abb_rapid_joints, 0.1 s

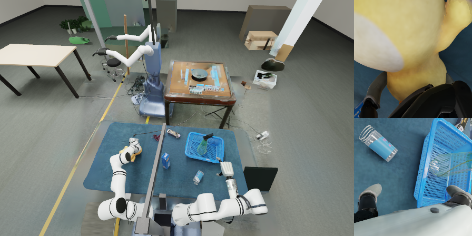R joints 9 -62 -2 -94 -87 87 -5, 328 -393 201, 43 39 -82, 88 1 47, 106, tips 0 67 144, -10 161 153, -14 80 84, -31 80 76, -48 86 70. L joints -79 -91 9 -36 -96 27 131, 526 317 66, -28 -22 -93, 89 30 -34, 77, tips 18 78 137, 32 148 146, 27 79 93, 41 82 81, 57 89 63. Camera -101 -62 1304, 64 0 -77, 2 -100 2
T_ROB_R: MoveAbsJ [8.8,-62.1,-1.6,-94.4,-86.9,87.4,-5.1], vmax, fine, tool0;
T_ROB_R: g_MoveTo 106.0;
T_ROB_R: Set_thumb [-0.2,66.6,143.6];
T_ROB_R: Set_index [-10.3,161.4,152.6];
T_ROB_R: Set_middle [-14.2,79.6,83.9];
T_ROB_R: Set_ring [-30.9,80.0,76.0];
T_ROB_R: Set_little [-47.9,85.6,69.5];
T_ROB_L: MoveAbsJ [-79.3,-90.6,9.2,-36.1,-96.2,26.9,131.3], vmax, fine, tool0;
T_ROB_L: g_MoveTo 76.8;
T_ROB_L: Set_thumb [18.0,77.6,136.7];
T_ROB_L: Set_index [32.0,148.0,145.8];
T_ROB_L: Set_middle [27.5,79.0,92.6];
T_ROB_L: Set_ring [41.2,81.6,80.5];
T_ROB_L: Set_little [57.2,89.4,63.4];

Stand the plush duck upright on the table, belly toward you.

T_ROB_L: MoveAbsJ [-81.9,-82.6,12.5,-46.7,-90.1,24.2,120.6], vmax, fine, tool0;
T_ROB_L: g_MoveTo 33.0;
T_ROB_L: Set_thumb [18.0,77.5,136.8];
T_ROB_L: Set_index [31.9,148.4,145.7];
